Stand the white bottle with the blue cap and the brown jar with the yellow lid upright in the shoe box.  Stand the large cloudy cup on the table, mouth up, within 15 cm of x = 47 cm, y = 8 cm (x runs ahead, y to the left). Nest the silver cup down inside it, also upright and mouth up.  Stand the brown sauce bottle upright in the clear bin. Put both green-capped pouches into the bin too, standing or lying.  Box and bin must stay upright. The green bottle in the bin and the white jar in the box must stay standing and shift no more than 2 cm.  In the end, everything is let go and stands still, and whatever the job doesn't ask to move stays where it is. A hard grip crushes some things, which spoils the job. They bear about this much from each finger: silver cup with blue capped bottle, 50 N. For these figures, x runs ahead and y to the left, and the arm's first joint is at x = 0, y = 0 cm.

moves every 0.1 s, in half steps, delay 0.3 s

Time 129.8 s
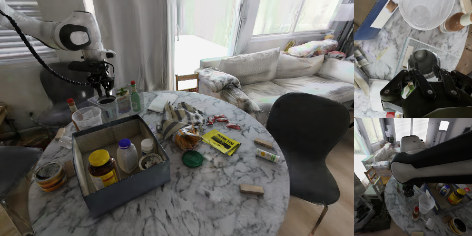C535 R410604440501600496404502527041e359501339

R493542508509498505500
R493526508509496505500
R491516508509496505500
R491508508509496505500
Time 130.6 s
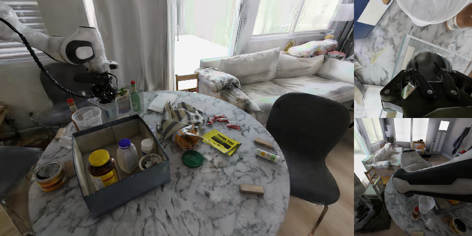C535 R411615441502600496404503527041e359506343

R494502498503498503535
R493500496501498502532
R493500496501500502532
R492500498501500502532
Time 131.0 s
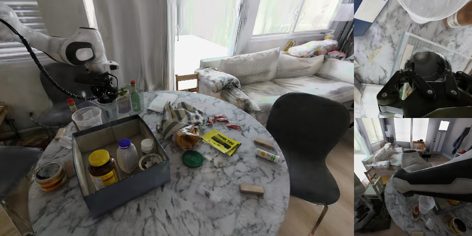C535 R411616442501600499404501527057e359506343

R492500498499500502532
R492502498499500502532
R497502497499500502532
R499502498498500499532
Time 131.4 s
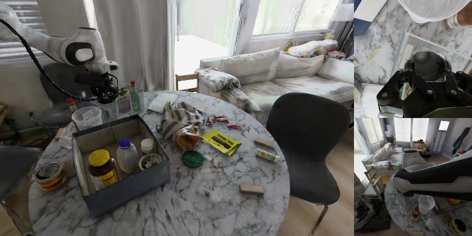C535 R410615442501600500403501526057e359505343

R500478494498500499532
R498454491498500499532
R498414491498500499532
R501376490498500499532
R504348487497500497532
